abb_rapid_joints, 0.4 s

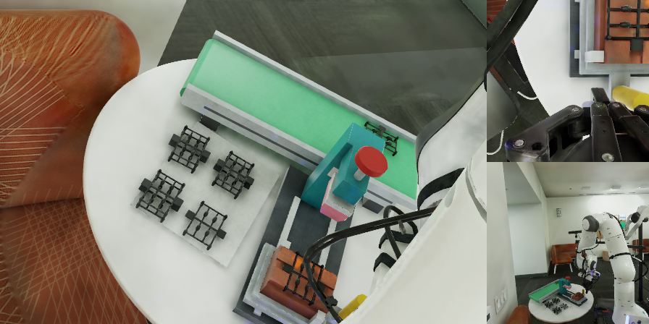R joints -18 16 -37 -151 62 155 13, 215 -333 64, 22 10 -97, 79 -61 11, 0. Camera 0 197 702, 52 -50 -69, -30 -86 40
MoveAbsJ [-18.2,16.2,-37.5,-151.0,61.6,154.6,13.5], vmax, fine, tool0;
g_MoveTo 0.4;

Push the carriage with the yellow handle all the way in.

MoveAbsJ [-18.1,22.3,-36.7,-143.1,60.5,150.4,17.9], vmax, fine, tool0;
g_MoveTo 0.1;
